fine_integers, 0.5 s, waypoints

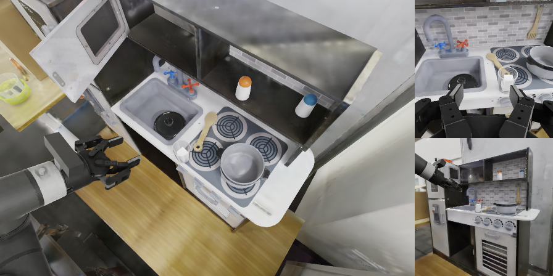R 564 46 406, 86 -7 -50, -9 -100 0, 65. Camera 520 -252 914, 35 30 -89, 65 -76 0
56444,4633,40634,26889,-1176,15427,6517

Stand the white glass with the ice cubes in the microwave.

60908,-2027,34737,26675,334,16889,7159
